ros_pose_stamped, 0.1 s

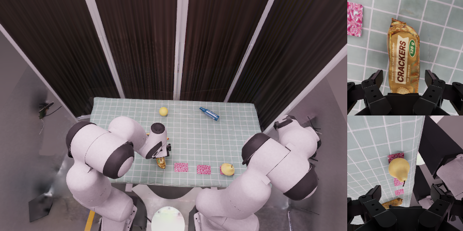R 295 -451 159, -25 66 -71, -96 -6 29, 85. L 326 75 43, -2 1 -100, -28 96 2, 72. Camera -94 -30 1222, 51 3 -86, 10 -99 2
right_pose: {position: {x: 0.2955, y: -0.4513, z: 0.1594}, orientation: {x: -0.638, y: 0.670, z: 0.351, w: 0.146}}
right_gripper: {position: 0.0846}
left_pose: {position: {x: 0.3255, y: 0.0753, z: 0.0434}, orientation: {x: 0.144, y: -0.990, z: -0.008, w: 0.010}}
left_gripper: {position: 0.0719}

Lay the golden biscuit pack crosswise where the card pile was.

right_pose: {position: {x: 0.2942, y: -0.4597, z: 0.1687}, orientation: {x: -0.635, y: 0.670, z: 0.361, w: 0.132}}
left_pose: {position: {x: 0.3312, y: 0.0757, z: 0.0386}, orientation: {x: 0.145, y: -0.989, z: -0.001, w: 0.001}}
left_gripper: {position: 0.0720}
